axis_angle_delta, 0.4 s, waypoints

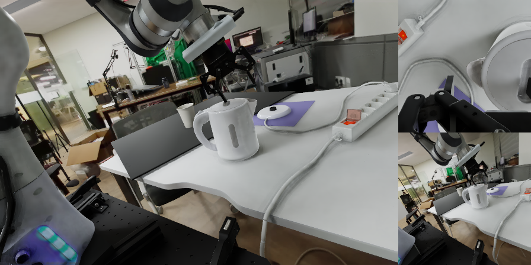R 503 -157 184, 15 -30 -94, -44 83 -34, 89. Camera 1 -415 307, 70 63 -34, 56 -78 -29

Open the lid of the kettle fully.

position: 0.1 -0.1 -0.4; rotation: -0.79 -0.62 0.00 1.5; gripper: 8.8
